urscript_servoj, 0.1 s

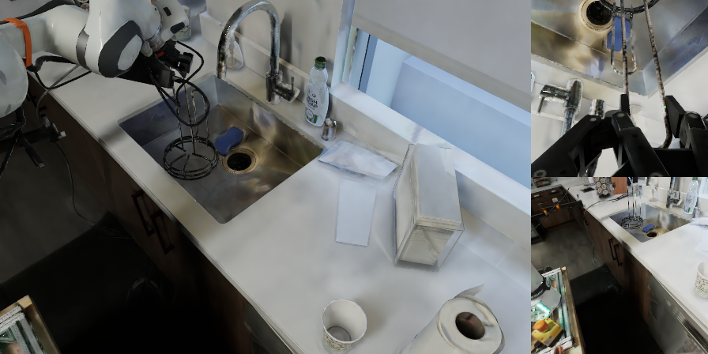R joints 21 8 3 -100 7 139 -13, 662 307 312, 42 29 -86, -53 84 2, 38. Camera 259 -501 932, 42 50 -76, 76 -65 0
servoj([0.3592, 0.1466, 0.0576, -1.7507, 0.1265, 2.4230, -0.2306])
rq_move(146)

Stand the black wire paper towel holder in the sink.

servoj([0.3919, 0.2538, 0.0653, -1.6697, 0.0876, 2.4558, -0.1704])
rq_move(202)
